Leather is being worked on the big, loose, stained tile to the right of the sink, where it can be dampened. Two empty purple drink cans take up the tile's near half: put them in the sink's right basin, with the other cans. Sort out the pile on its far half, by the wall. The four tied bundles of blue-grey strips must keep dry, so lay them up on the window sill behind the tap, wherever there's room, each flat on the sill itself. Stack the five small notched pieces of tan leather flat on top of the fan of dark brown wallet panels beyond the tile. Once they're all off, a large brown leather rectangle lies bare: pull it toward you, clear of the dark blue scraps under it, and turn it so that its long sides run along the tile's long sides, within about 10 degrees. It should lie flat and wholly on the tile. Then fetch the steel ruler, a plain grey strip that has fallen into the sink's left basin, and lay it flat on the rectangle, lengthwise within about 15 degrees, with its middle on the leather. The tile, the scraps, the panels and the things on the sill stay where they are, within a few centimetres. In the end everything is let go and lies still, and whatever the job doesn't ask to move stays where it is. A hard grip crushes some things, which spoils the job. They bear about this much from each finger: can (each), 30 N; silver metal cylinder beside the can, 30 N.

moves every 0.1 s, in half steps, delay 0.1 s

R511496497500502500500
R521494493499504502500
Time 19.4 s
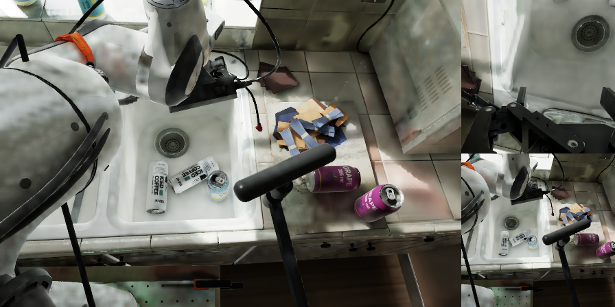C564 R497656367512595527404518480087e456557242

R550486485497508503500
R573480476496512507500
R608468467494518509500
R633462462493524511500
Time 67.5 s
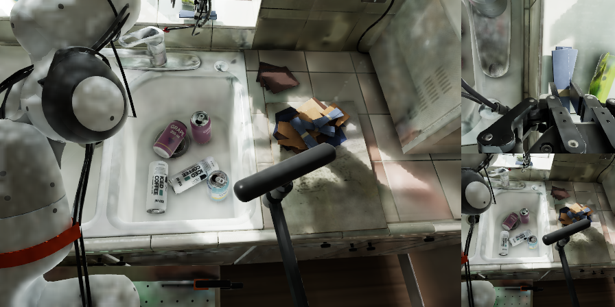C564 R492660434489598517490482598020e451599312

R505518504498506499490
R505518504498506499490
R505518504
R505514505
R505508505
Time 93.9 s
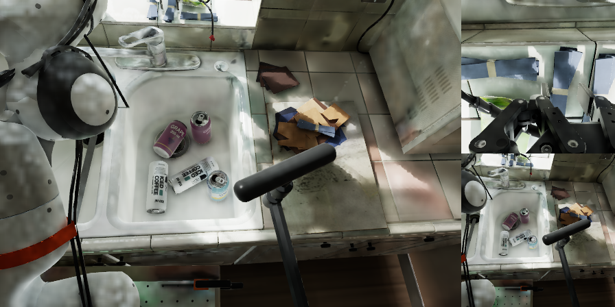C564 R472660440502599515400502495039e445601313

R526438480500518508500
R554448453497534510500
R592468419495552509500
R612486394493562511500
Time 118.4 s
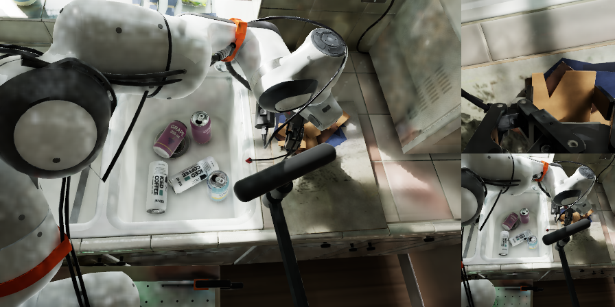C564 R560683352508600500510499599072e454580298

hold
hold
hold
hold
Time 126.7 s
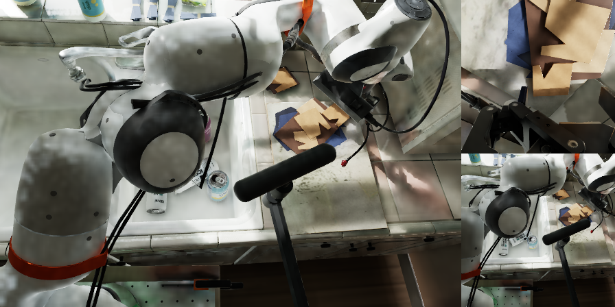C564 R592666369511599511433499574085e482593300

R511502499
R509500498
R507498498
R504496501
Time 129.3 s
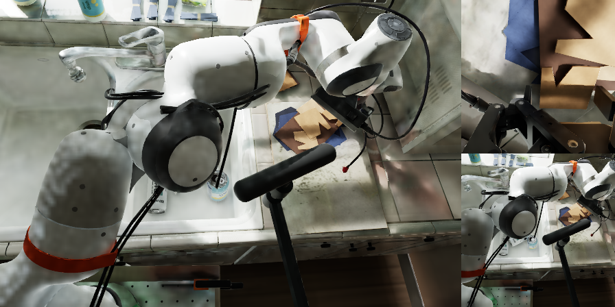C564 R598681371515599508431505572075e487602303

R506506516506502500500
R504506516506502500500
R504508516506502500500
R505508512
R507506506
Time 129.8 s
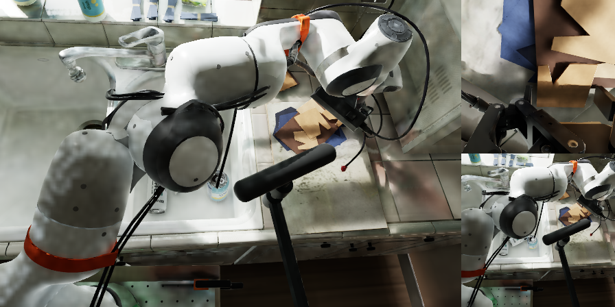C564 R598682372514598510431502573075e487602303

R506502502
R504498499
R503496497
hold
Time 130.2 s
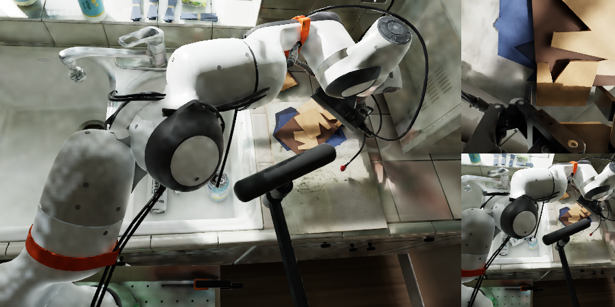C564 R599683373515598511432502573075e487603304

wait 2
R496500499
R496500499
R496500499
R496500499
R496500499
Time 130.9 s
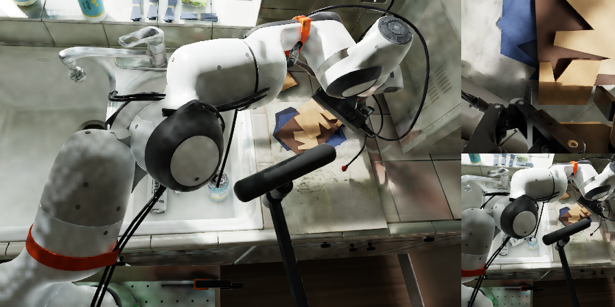C564 R599682373515598511432503573075e487603304

R496500499
R496500499
R496500499
R496500499
R496500499
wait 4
R499500498500500500476
R498500499500500500476
R498500499500500500477
R499502498500500500489
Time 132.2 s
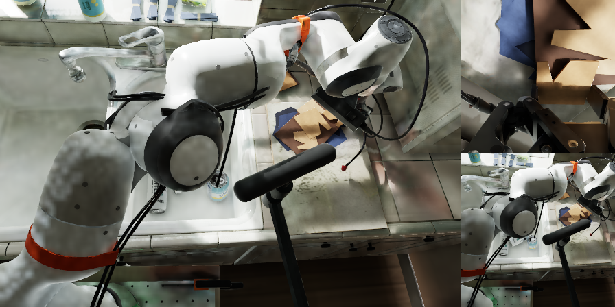C564 R599682373515598511431503573062e487603304

R499502498500500500489
R499502498500500500489
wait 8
R500492500
R500482500
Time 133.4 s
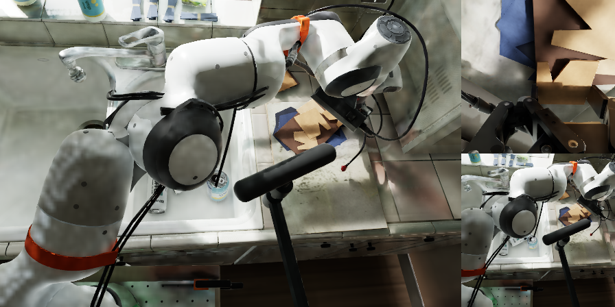C564 R599682373515598511432503573062e487603304

R493468504502502501490
R485456510
R456448532502508499490
R430446551505512497490
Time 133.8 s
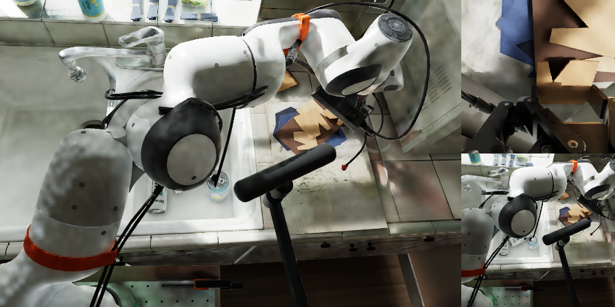C564 R598680373516598512432502573062e485602304

R404450569505518495490
R394454579506520493490
R395458579506522491490
R405462574505522491490
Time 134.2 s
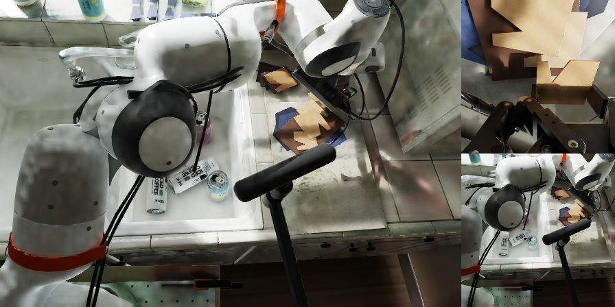C564 R584674385517597514436500577062e476597306

R416470564503520490490
R427476557503520490490
R437488549503518490490
R443494542503516490490
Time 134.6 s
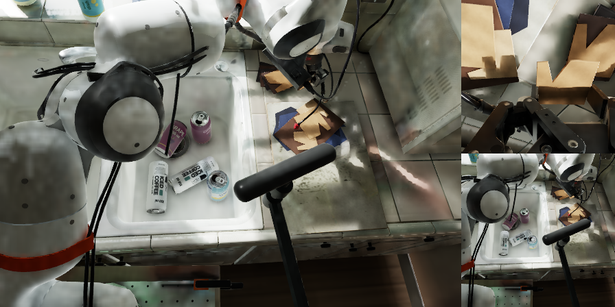C564 R569672396521596516443499582062e466595308

R453506535503514490490
R461514529501514490490
R479522517500512492490
R493526511500510492490
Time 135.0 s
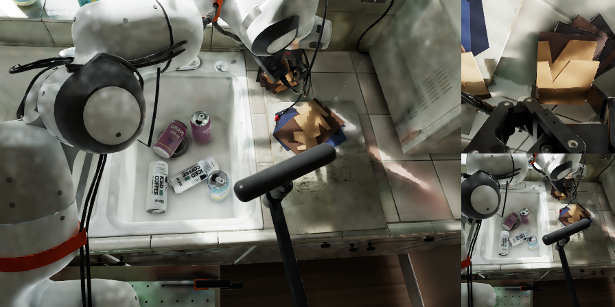C564 R560676401523596517447498585062e459595309

R506526508500508492490
R512524509500506494490
R513518514500506494490
R512512518500506494490
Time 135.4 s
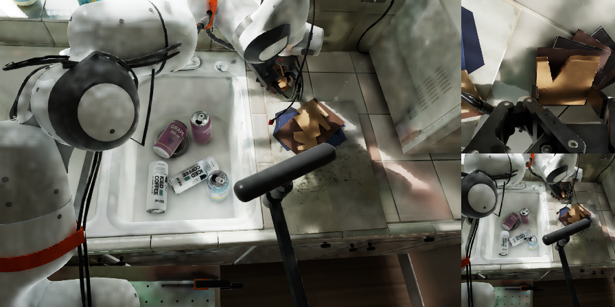C564 R559681400525596516449499586062e457595309

R511504520502504494490
R511498522502504494490
R511494522502504494490
R511492522501504496490
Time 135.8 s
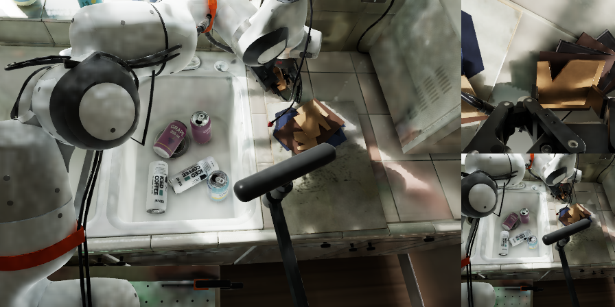C564 R559683400525595516449499586062e457596310

R509492521501504496490
R509492521501504496490
R509492521
R509494519
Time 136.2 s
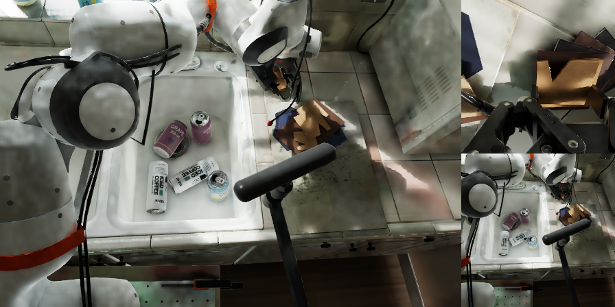C564 R559682401526595516450499587062e457596310

R511498511
R512502503
R509502498
R505500497
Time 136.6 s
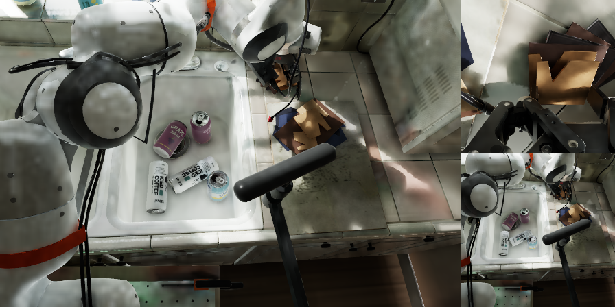C564 R560682403528595516451499587062e458598311

hold
R497498497
R495498496
R493500496
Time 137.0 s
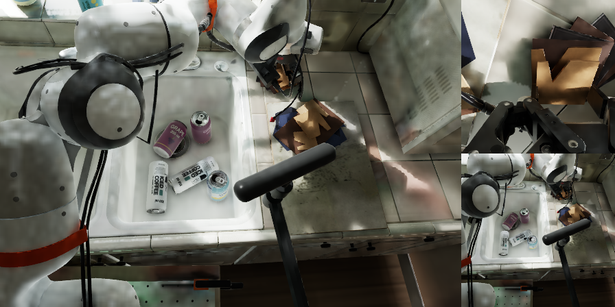C564 R561682403528595516451500587062e458598311

R495498496
R494498498
R494498498
R496498499
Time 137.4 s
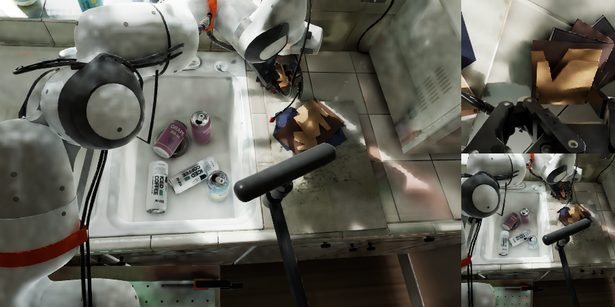C564 R561682403528595515451500587062e458598311

R496498499
R496498499
R496498499
R496498499
R496498499
R496498499500500500525
R496498499500500500525
R496486499500500500525
R497476497500500500516
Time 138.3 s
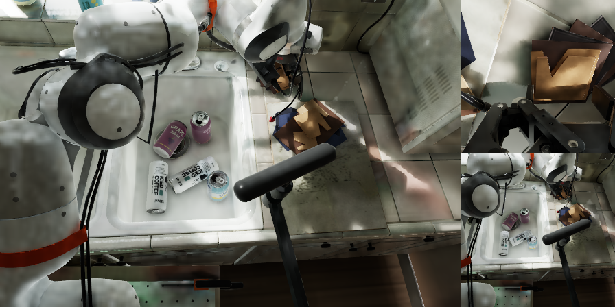C564 R560682403528595516451500587077e458598311

R499452496498494499500
R502432494496488501500
R509432474487466501500
R518440457481446501500
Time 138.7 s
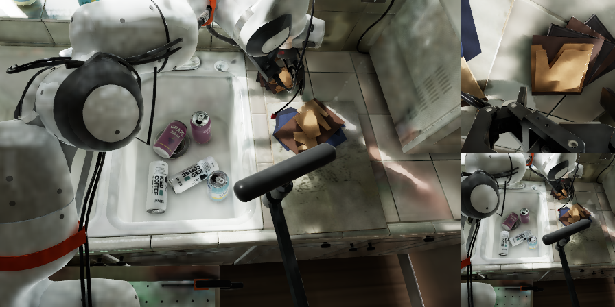C564 R560675402527595515448501585087e459595309

R528462437479432502500
R536478429478426504500
R537494425478422504500
R533504426479420507500
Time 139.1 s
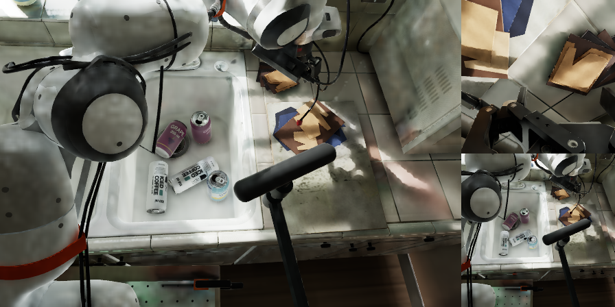C564 R563668394522597511424509564087e462590305

R528510427481418507500
R527512431483418508500
R525510430485418508500
R525508430485418510500
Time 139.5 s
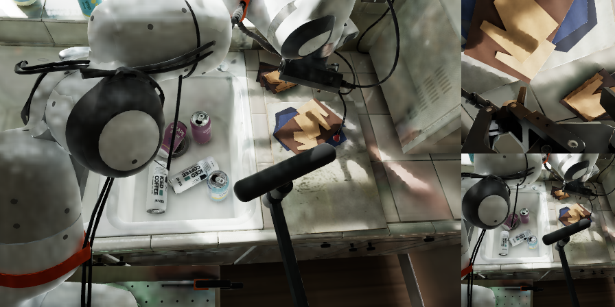C564 R569668382515599508405512527087e468587301

R523504430487418511500
R523502432489418511500
R525502432491418510500
R524502434491418510500
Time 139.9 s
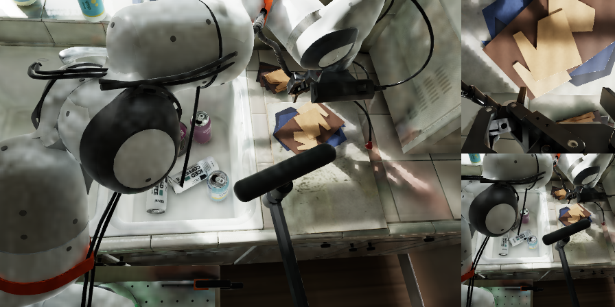C564 R573668371507600504401508486087e473585297

R520504443493428511500
R515508452495438511500
R510516472498458508500
R508522488501476504500
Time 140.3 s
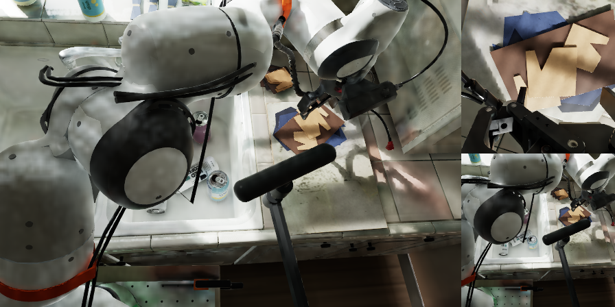C564 R576668362501600501412501453087e477583294

R504520499501488502500
R502518501502492501500
R504516501502494501500
R507514498
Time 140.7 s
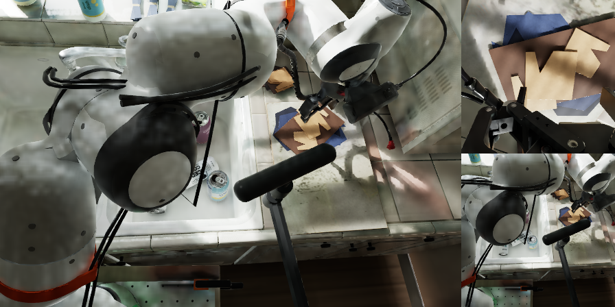C564 R576669361500600501415500448087e478583294

R507514498
R507514498
R507512498
R508510500
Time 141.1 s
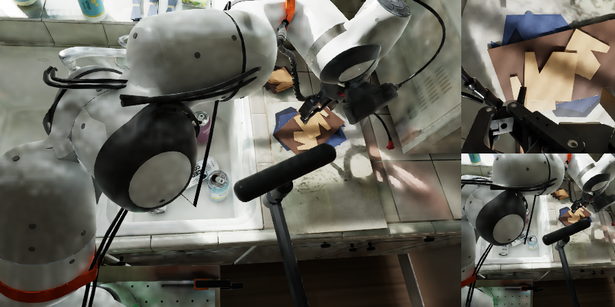C564 R576670361500600501416500446087e478583293

R506506502
R503504503
R501502504
R501500504
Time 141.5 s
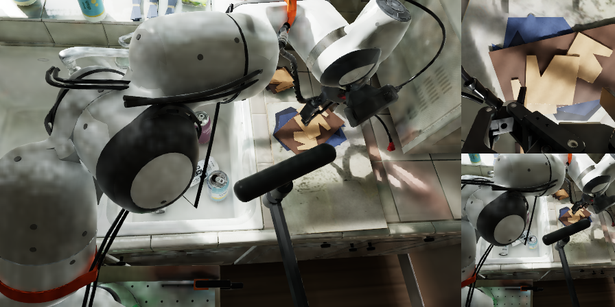C564 R576670360500600501416501446087e478583293

R499500504
hold
hold
R501500504
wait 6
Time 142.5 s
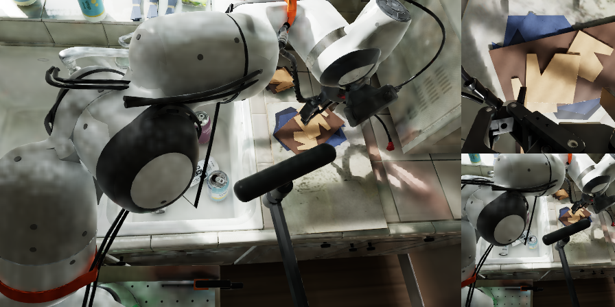C564 R576670361500600502416501446087e478583293

hold
R511504497496502501500
R519508491496504501500
R525526486493506502500
R528542483491508504500
R520552487491506504500
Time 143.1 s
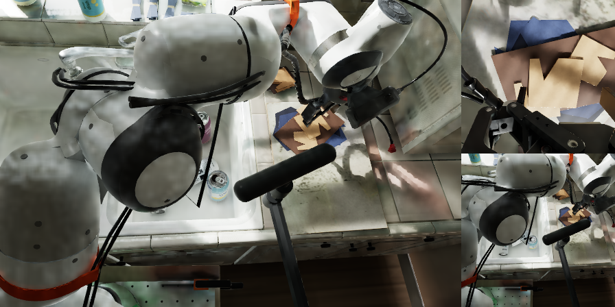C564 R578672360500600501415500447087e479585294

R515554492493504502500
R507546498
R504536501
R503524503
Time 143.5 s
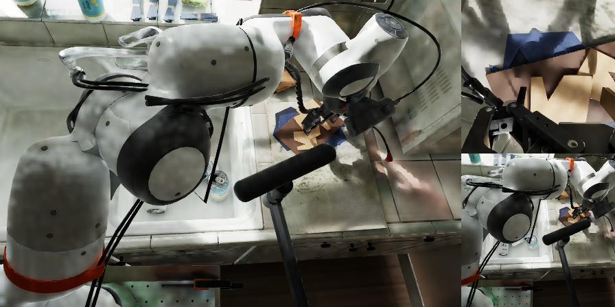C564 R580681358499600497414497448087e482589297

R501516502
R501508502
hold
hold
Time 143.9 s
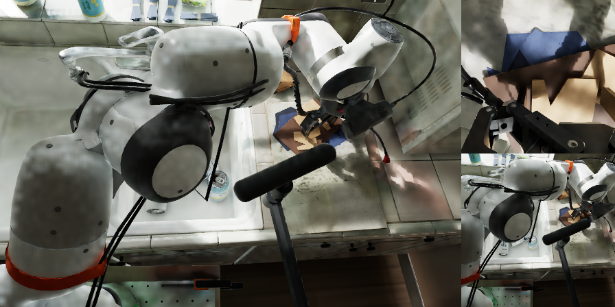C564 R581683358499600497414497449087e482590298

hold
hold
R500500500502502501478
R500498500500502500478
R500498500500502500479
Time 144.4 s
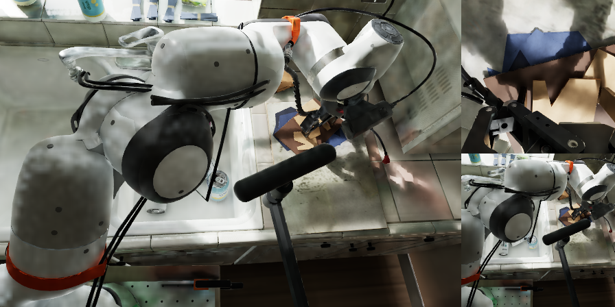C564 R581683359499600498414498449081e482590298

R493504496499502502489
R493504496499502502489
R493502494499502502489
R493502494
R493502494
R493502494
R493502494
R493502494
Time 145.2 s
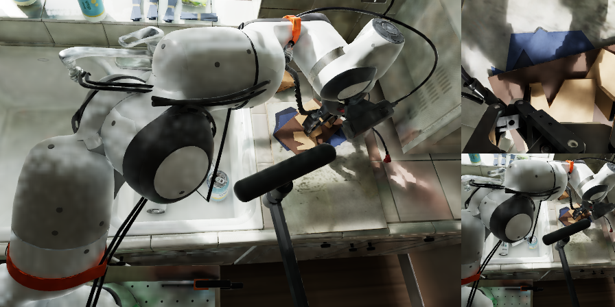C564 R581683359499600498414499449076e483590298

R493502494
R493502494
R495502496
R495502496
R495502496
R495502496
R495502496
R495494496
R495484496
R493468504
